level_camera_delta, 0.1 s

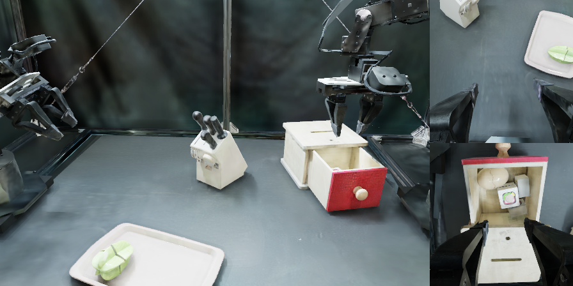R 276 262 670, 0 100 -6, -99 -1 -16, 40. L -285 235 619, 76 65 1, 2 -1 -100, 69. Camera 416, 0 40 92, 100 0 0

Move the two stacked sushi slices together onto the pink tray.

R499513498505492508501 L500500500500500500500
